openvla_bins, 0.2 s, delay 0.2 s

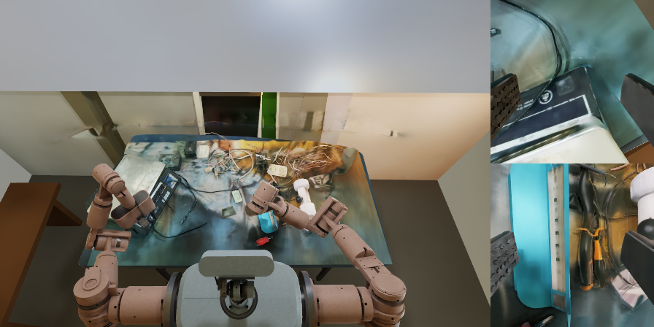R 111 183 1313, 23 10 97, 93 -30 -19, 82. L -426 254 1244, 1 56 83, -72 58 -38, 82. Camera 1312, -2 -55 -83

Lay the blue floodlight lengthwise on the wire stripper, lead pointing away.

127 128 127 128 128 128 255 128 128 128 128 128 128 254
